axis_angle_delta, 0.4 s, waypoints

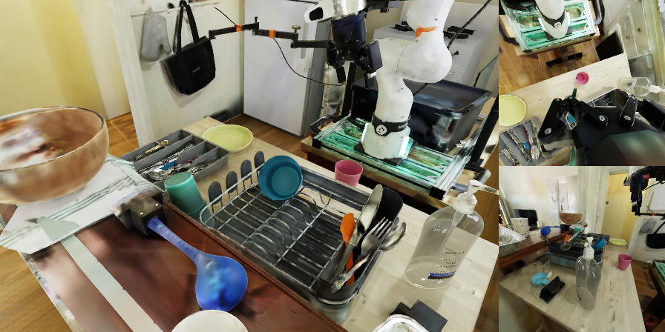R 363 13 323, -16 24 -96, 32 93 18, 89. Camera 1093 339 611, -60 -56 -57, -68 73 0

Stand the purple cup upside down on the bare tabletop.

position: -3.2 -3.7 -7.8; rotation: 0.62 0.25 -0.74 31.7
